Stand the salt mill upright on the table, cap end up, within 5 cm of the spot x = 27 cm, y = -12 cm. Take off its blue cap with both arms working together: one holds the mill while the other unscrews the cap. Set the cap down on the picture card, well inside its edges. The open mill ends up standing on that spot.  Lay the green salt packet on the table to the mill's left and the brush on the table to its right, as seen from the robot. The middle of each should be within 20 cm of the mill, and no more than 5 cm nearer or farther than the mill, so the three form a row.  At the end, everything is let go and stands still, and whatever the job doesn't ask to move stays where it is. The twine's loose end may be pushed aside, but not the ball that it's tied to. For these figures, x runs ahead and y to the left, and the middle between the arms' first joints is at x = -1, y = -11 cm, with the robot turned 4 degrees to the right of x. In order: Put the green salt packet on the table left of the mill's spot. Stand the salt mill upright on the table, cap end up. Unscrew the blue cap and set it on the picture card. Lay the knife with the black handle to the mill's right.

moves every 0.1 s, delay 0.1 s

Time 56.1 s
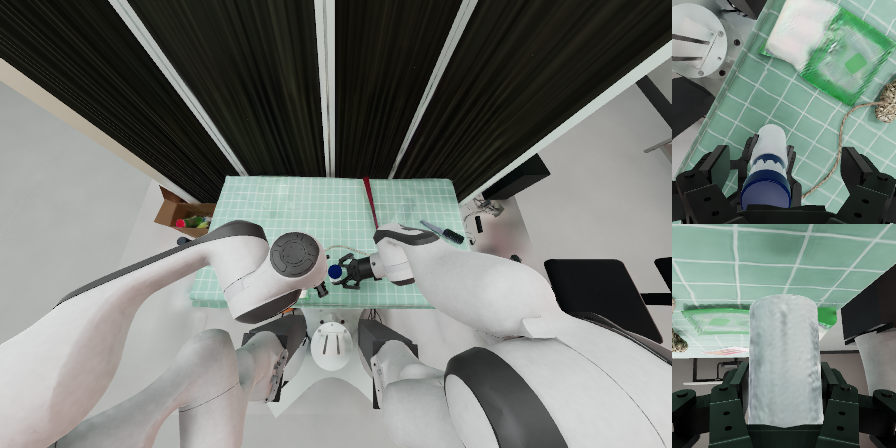C570 R497694269412545483517496402043e555557229 L485655266500600500451500587075e390561198

R491518492503499503490 L523513502
R492518495 L520515502
R493517496 L519516501
R495515496 L516516501
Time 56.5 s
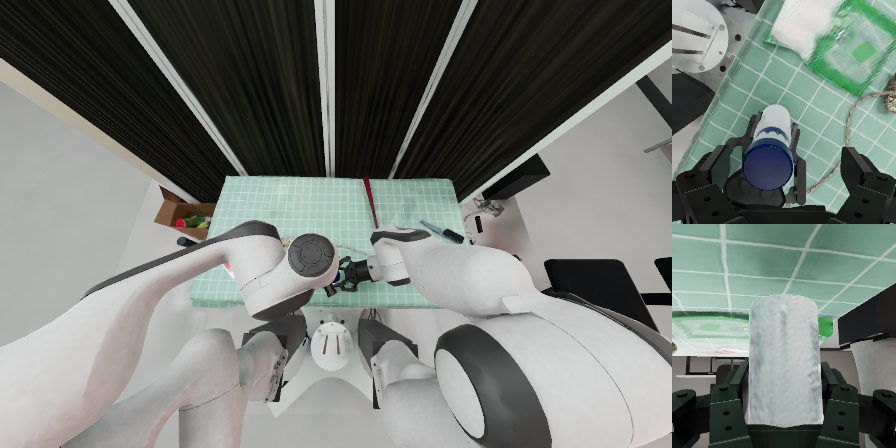C570 R495698267411543482519499402043e554560234 L490657267499600500451499587075e396558201

R496512497 L514515501
R497510497 L513514501
R498509497 L512513501
R498508497 L512513500
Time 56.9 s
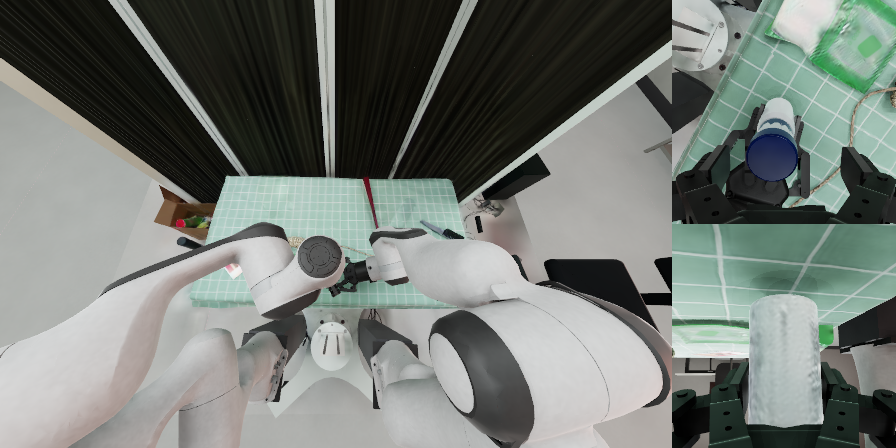C570 R495701267411542482520499402043e554562237 L492661267499600501451499587075e400556203

R498508497 L512513500
R498507497 L510511500
R498506497 L509509500
R498505497 L508506500
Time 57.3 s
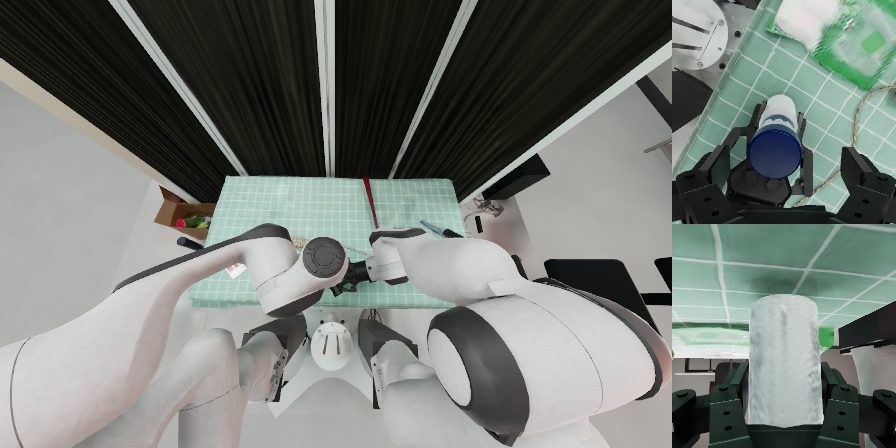C570 R495701267411542482520499402043e554563238 L494663267498600500451499587075e402555204

R498505497 L507505500
R499505496 L507505500
R501504496 L507504500
R502502497 L505504500
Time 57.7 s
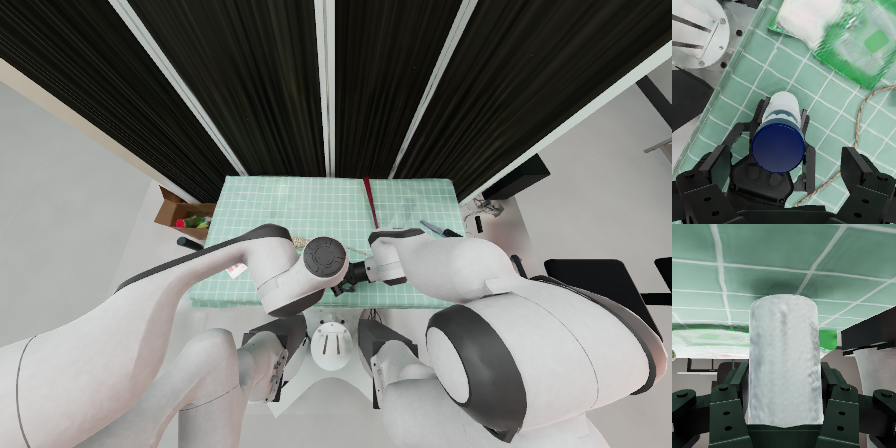C570 R494702267411542483519500402043e554563239 L494663267499600500450500587075e403555204

R502500498 L503503501
R502499499 L501502501
R502498500
R502498500
